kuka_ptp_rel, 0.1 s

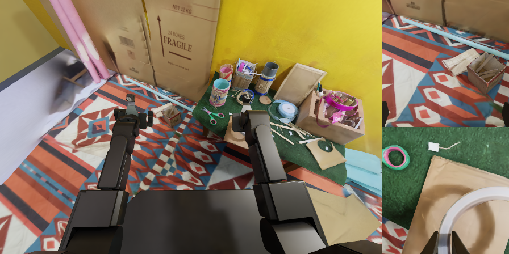R joints -8 -1 5 -89 1 -8 72, 549 -176 69, 43 -2 -90, -5 -100 0, 11. L joints 5 -8 -1 86 -1 1 -33, 605 266 95, 84 9 -53, 1 -99 -16, 99. Torso joints 260. Base. Camera 220 25 615, 51 1 -86, 0 -100 -2

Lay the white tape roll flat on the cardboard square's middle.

R: PTP_REL {A1 -0.09, A2 0.00, A3 1.87, A4 1.17, A5 -0.71, A6 -0.62, A7 -1.07}
R: GRIP(0.0)
